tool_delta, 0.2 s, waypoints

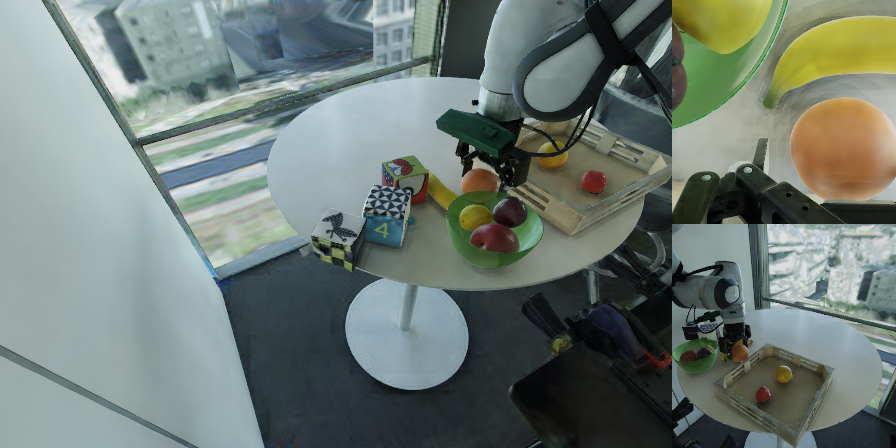R 276 458 539, 2 100 -2, -52 3 85, 88. Camera 496, -6 71 70, 100 9 0

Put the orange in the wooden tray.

R504509507497502500460
